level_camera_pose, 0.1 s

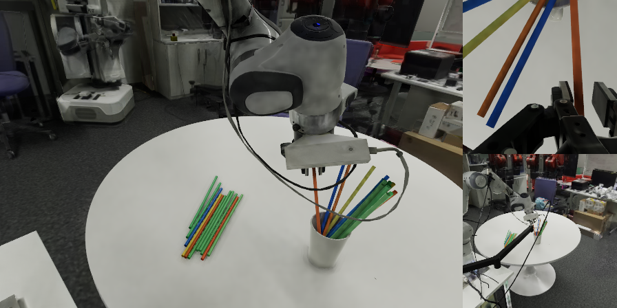R 196 343 536, 24 90 36, -97 20 13, 26. Camera 547, 1 50 87, 100 -3 0
R549586384524590536403520513026

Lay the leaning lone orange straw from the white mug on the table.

R549586384523591535403520513018
